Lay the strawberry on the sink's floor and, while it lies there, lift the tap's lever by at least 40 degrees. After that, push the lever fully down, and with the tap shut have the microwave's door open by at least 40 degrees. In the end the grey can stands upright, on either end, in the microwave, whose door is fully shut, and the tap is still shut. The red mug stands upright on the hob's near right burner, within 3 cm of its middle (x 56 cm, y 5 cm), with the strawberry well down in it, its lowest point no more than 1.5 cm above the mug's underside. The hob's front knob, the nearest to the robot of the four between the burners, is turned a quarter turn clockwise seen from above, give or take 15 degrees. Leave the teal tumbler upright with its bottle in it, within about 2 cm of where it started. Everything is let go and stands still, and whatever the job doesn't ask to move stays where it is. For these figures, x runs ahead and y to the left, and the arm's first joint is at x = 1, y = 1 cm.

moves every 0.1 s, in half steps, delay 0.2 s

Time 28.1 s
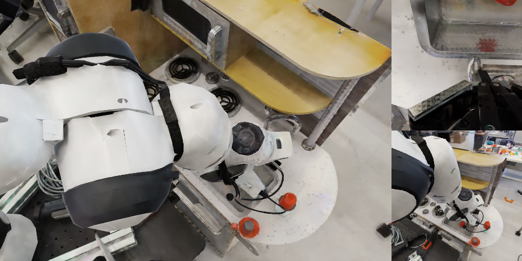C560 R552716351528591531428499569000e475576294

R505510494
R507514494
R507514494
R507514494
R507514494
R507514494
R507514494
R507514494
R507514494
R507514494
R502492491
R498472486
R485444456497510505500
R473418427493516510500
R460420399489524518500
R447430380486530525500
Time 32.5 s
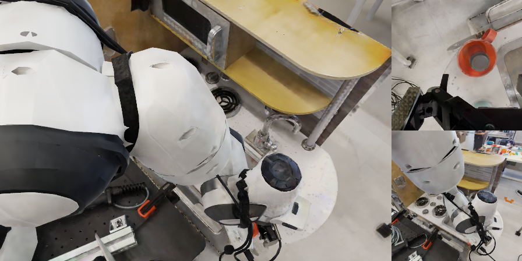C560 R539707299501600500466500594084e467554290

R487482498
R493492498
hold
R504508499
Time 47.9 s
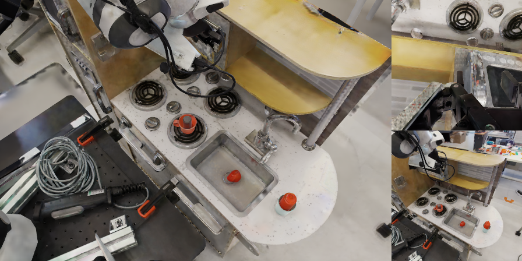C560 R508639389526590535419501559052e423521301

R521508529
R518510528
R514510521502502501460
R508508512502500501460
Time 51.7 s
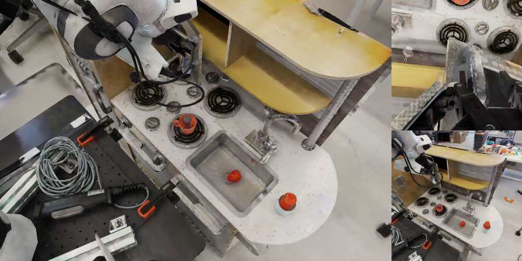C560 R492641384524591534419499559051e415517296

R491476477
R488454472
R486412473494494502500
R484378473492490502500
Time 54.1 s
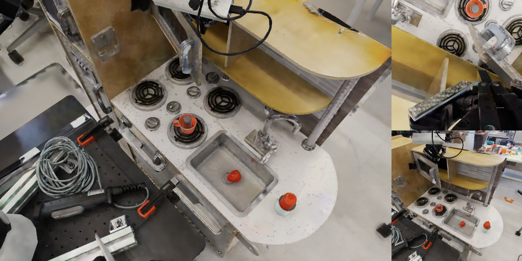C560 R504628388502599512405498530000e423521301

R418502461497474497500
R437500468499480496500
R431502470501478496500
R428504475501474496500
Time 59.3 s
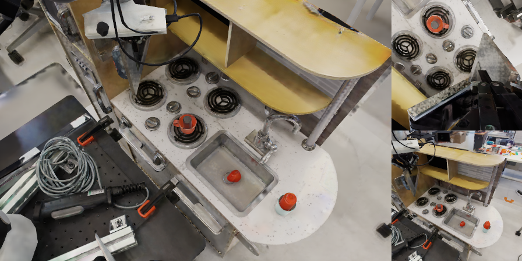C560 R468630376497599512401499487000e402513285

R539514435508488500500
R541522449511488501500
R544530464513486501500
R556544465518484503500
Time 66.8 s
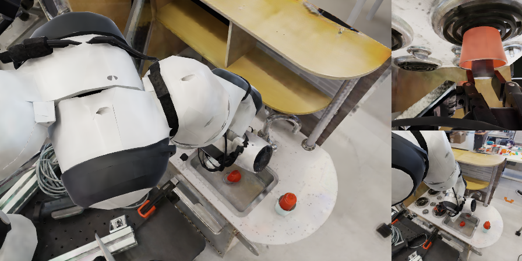C560 R493707381447555564422499437028e474573298

R499500496499500498473
R499500496499500498473
R499500496
R499500496
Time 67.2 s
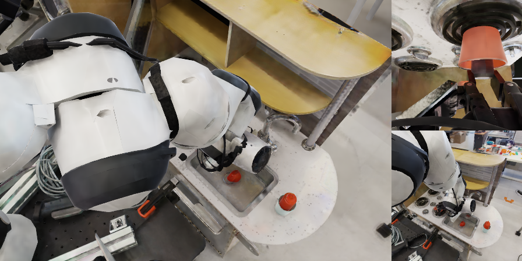C560 R493707381448555565422499438027e474573297

R499500496
R499500496
R499500496
hold
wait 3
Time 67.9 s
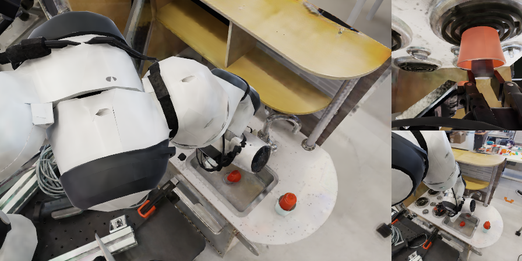C560 R492707380448556565422499438027e474572297

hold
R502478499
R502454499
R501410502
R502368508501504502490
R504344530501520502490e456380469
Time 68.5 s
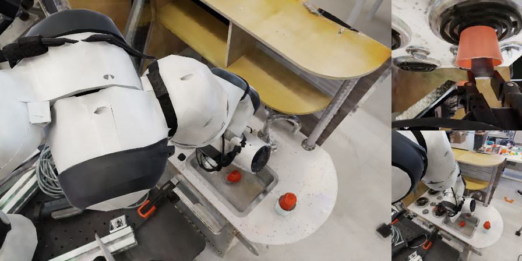C560 R492706380448557564422500437027e473570297

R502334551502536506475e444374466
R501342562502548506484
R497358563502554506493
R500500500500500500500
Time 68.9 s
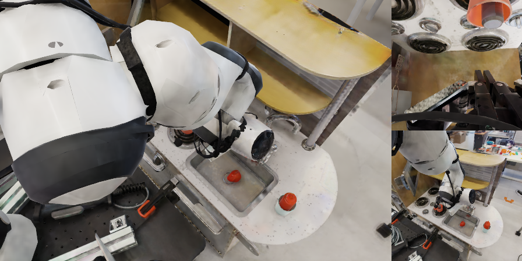C560 R495688384455557569417501445004e468557294

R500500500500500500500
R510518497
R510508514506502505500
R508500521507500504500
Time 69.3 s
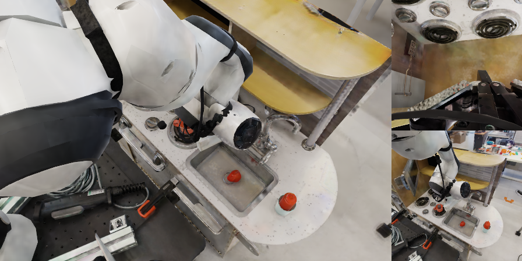C560 R494680385463559572412502453000e463548293

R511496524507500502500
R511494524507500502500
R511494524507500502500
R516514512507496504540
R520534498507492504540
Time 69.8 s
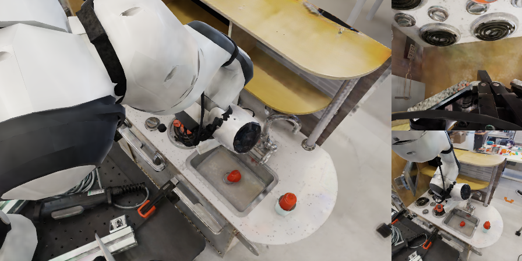C560 R494681384463559572412501453000e464549292

R523560479506488505540
R524580462506484507533
R527586455506482507519
R522564469506486505506
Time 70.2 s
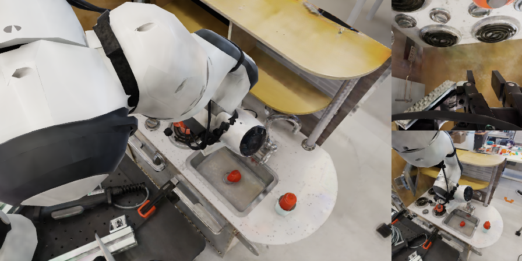C560 R496685384460558572413502450035e466554292

R521558473506488505500
R517548479503488503500e529562483
R514542477503486503500e525556485
R515536479501488504500
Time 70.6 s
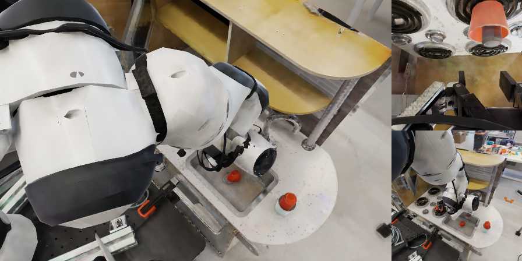C560 R499696378455555570416501445048e472564291

R513524486502492506500
R509520489501494504500
R507518490499494504500
R505518488499492504500
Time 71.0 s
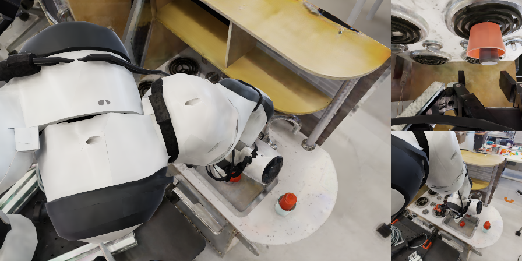C560 R500701375452554569419502442048e474570289

R504516486499492504500e511528487
R504516486499494504500e510528485
R505516488499496504500
R505514490500496506500
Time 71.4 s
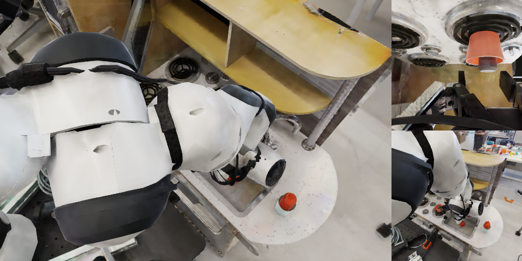C560 R501704374450554568421502439048e475573289

R503508495500496506500
R501502498500498506500
hold
hold
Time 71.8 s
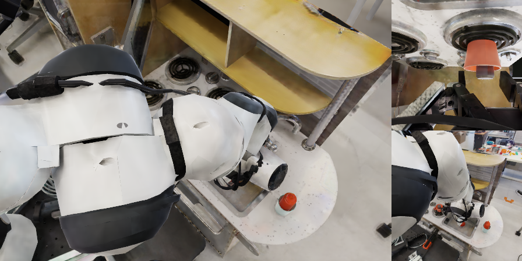C560 R502706372449554567421502438048e476576288

R499496498
R499496498
hold
hold
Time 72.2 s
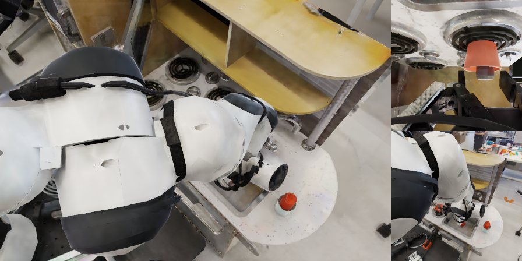C560 R502707372448553567421502438048e476576287

hold
hold
hold
hold
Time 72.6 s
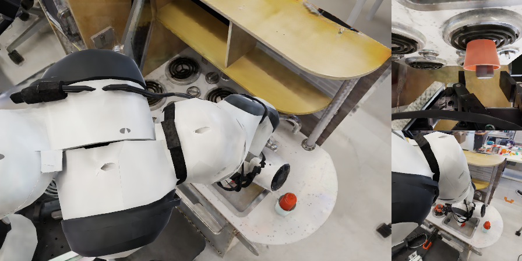C560 R502706372447553567422500438048e477577287

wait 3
R484502509498498499500
R471504515495498497500
R463506517493498498500
R461510517493500496500
R467512516490500495500
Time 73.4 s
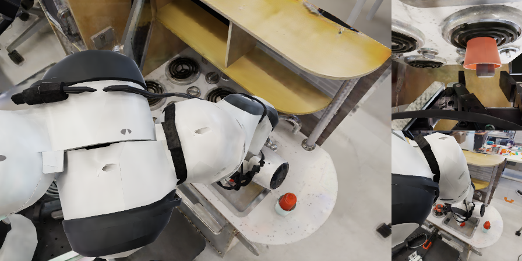C560 R501706373447552567422500438048e477577287

R473512514492500494500
R476510511493500496500e497488505
R480508510493502496500e497490503
R482510509493502496500
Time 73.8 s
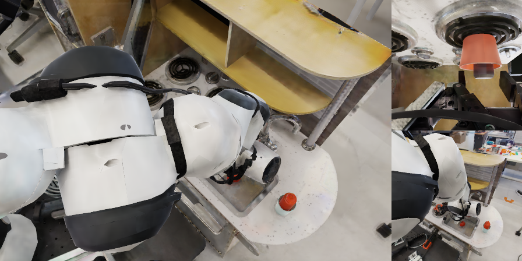C560 R496707376446553566422500437048e476577288

R481510507494502495500
R484510503
R487510499
R491510496
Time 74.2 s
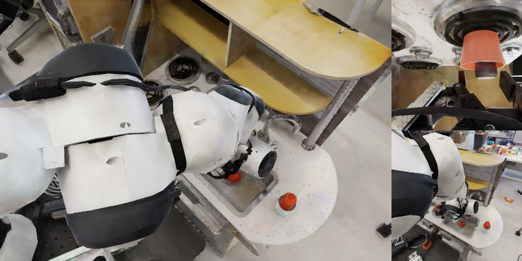C560 R495707379447554565422499437048e476577289

R493510496
R493506496
R495502497498500499460
R498498499499500498460
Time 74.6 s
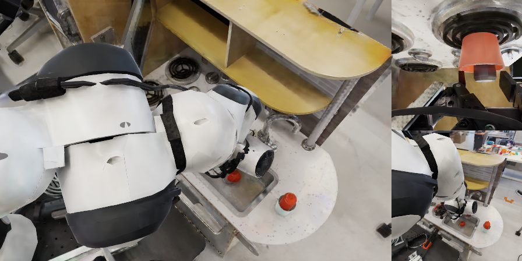C560 R494708379447555565422499438048e476577289

R499498496499500498460
R499498496500500500471
R499498496500500500473
R499498496500500500473
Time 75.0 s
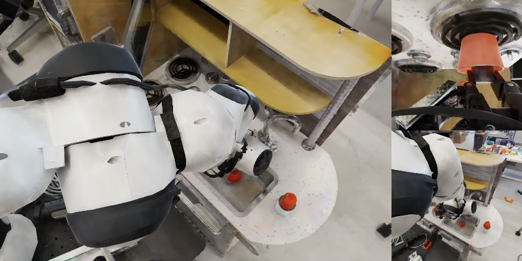C560 R493709379448555565422499438027e476576289

R499498496500500500473
R499498496
R499498496
R501498496
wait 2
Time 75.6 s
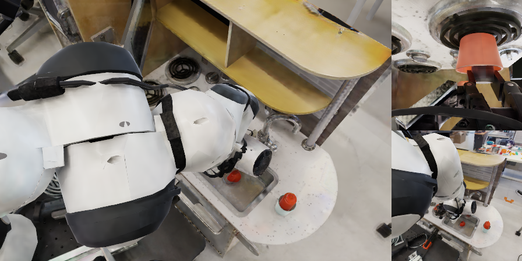C560 R493709379447555565422499438027e476576289

hold
hold
hold
hold
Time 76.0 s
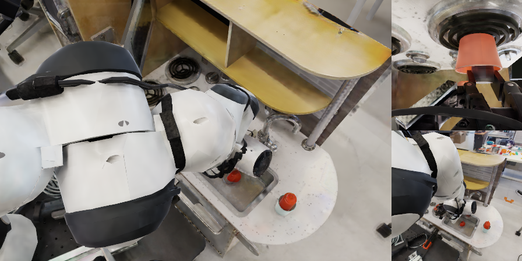C560 R493709378448556564422499438027e476576289

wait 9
R499476502
R499454502
R499412502
R495378504
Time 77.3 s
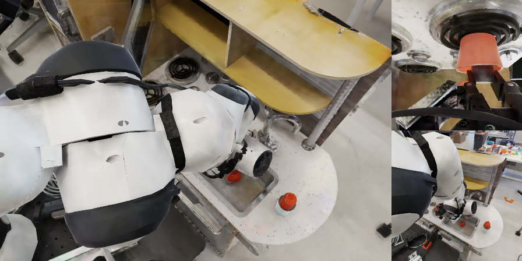C560 R494708378448555565422499438027e476575289

R489352513
R484340523496504501490
R478340533496506501490
R476346538495506504490
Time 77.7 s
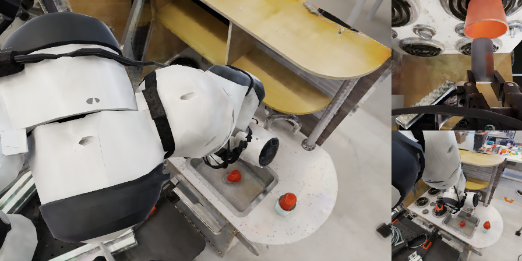C560 R495693381448555566422501437027e472564288

R474352541495508504490
R477354542495512504490
R484364544497524503490
R489370543497534503490
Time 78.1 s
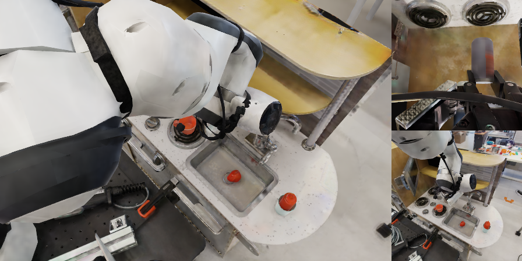C560 R493670389450555567420502440027e464548289

R497406532495544504490
R502438522492550502490
R506466513492554502490
R507480510492554502490
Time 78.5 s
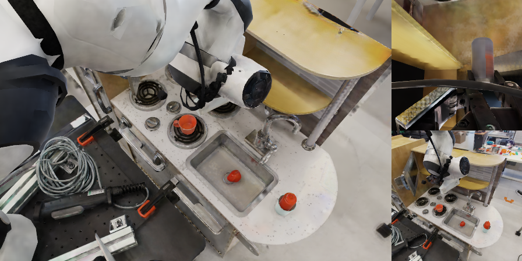C560 R492651397461553575412501453027e454536289

R509484510496552501490
R512482511496552499490
R517480514498552499490
R517476516498550499490e475484507
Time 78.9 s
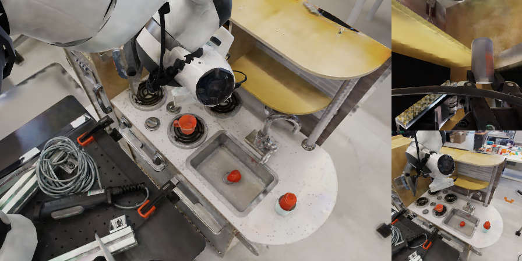C560 R493648400483555582402499480027e447530289

R520478525498546501490
R523480535498542501490
R528488554498530501490
R536494573499518498490e510522557
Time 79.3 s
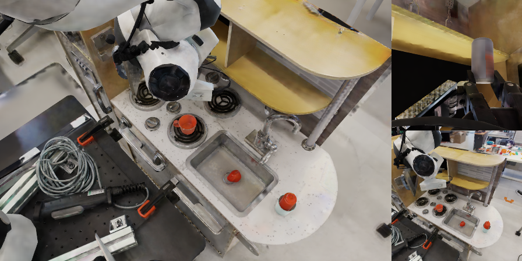C560 R494647402505555583400499507027e443528291

R541502586500510500490e521534567
R545514591
R541520584
R541528576
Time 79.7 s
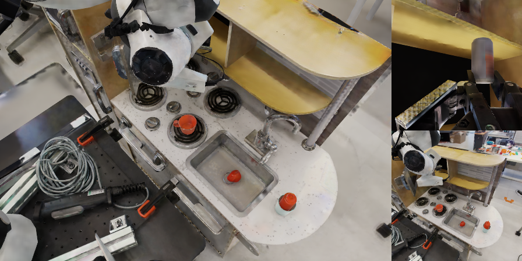C560 R497645409514555582401501516027e443529296

R539532564500504506490e532546553
R539532555500504506490e524542554
R533530551499502504490
R523522552
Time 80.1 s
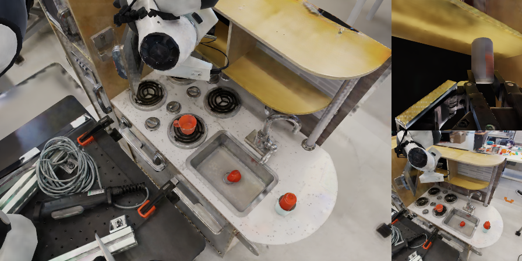C560 R500646417515556582401501517027e445533302

R520518546
R519524536
R519530530e511528537
R518532526e507526538
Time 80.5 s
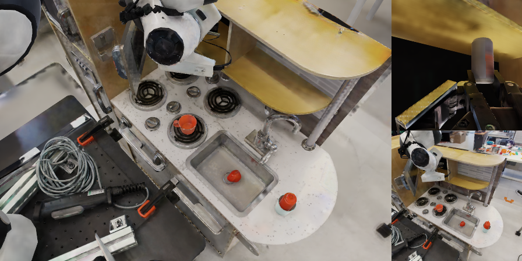C560 R502648421515555582402502517027e445535307

R514534527
R508532527
R507526525
R511522522502500506490
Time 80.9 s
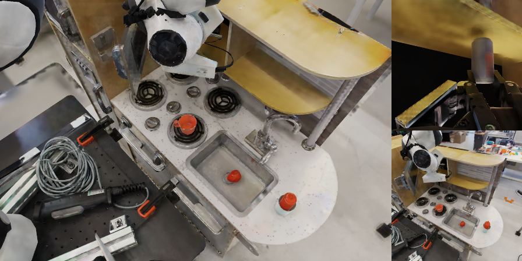C560 R503650422516556581402502518027e445536310

R512518521502502506490
R512516521
R511514522502500506521
R511514522502500506521
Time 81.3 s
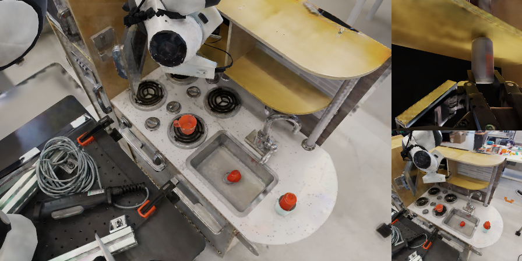C560 R503651422515556581402502518027e445537311

R507514519501500504521e502514522
R506514513501498502513e499512519
R500510508
R497502503
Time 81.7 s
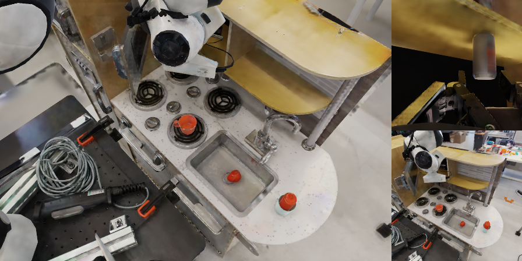C560 R504652424515556582402499519048e446538312

R498496499
R501492496
R500494494
R500494494
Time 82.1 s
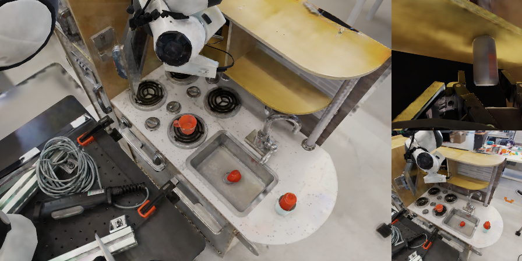C560 R504654426514556582402499518048e446540314

R498494494
R499494496
R497494497
R497494497
R497494497
R496494495
R496496495
R496498495
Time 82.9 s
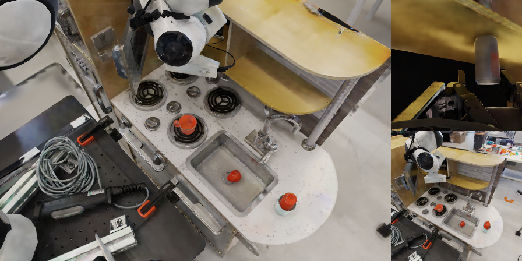C560 R505654426514556582402500518048e446540314

R496500495
R497500497
hold
hold
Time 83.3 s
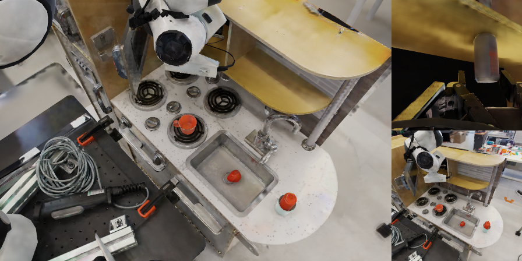C560 R504653425514556582402500518048e445539313

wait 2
R496498478
R489494455
R478486431496498501500
R469476413494496500500
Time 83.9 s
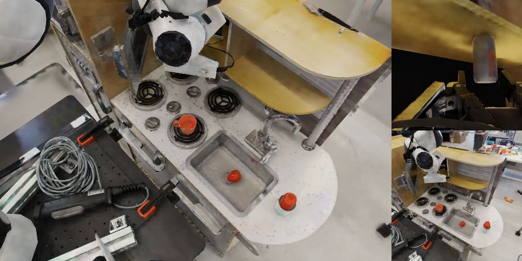C560 R504653424514556582402499518048e445538313

R461468407491494498500e438434458
R466470433493494498500e446448470
R457464437487488499500
R452458441479484500500
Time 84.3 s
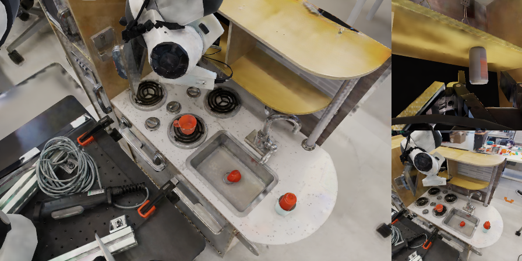C560 R501652413513558580401499516048e441532308

R448456442475482499500
R448448436472482498460
R448446430470480496460
R451448431470482496460
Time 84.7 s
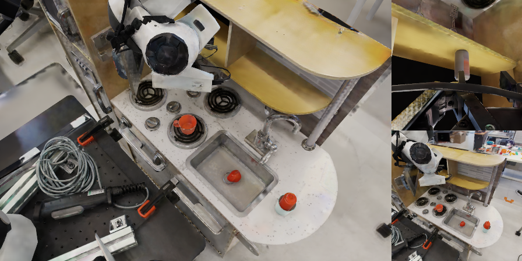C560 R495647404505566575400499507047e432525303

R445438426465480495471
R440430422463478496487
R432418432458482498495
R430408443455488496500
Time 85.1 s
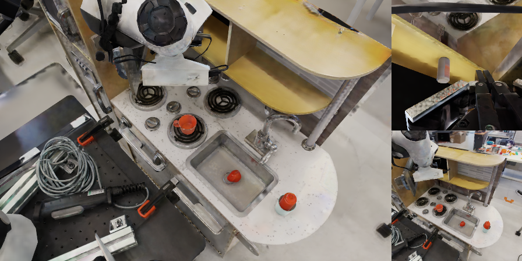C560 R487641393496578562400499496003e420519297

R429402471454498492500
R432400495454504491500
R433400513455508488500
R436400523455508490500
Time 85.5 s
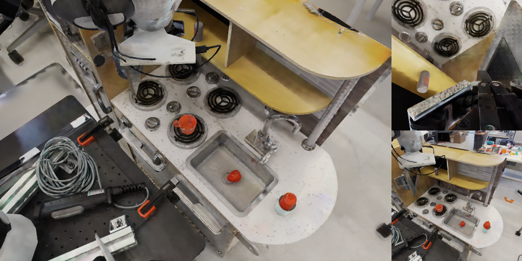C560 R476630383493592539401496490000e405514289

R434416532466506491500
R431432536476504495500
R430450539484502496500
R433486540493496496500
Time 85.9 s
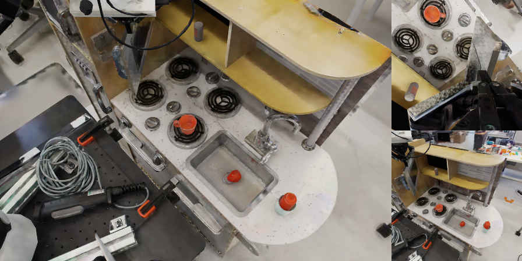C560 R464620382498599514400498496000e394513286

R437514543499490496500
R443528541503488497500
R474548539506488498500
R503562541510490497500
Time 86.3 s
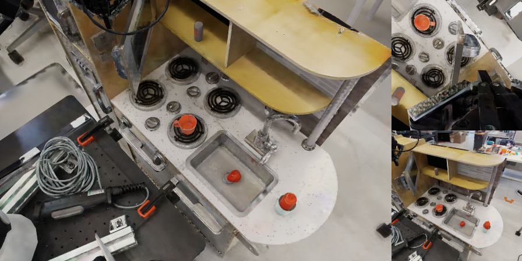C560 R453620383498600506400498497000e390514286

R523566545512492497500
R553548545514508498500
R577526544515526500500
R569504545515524500500
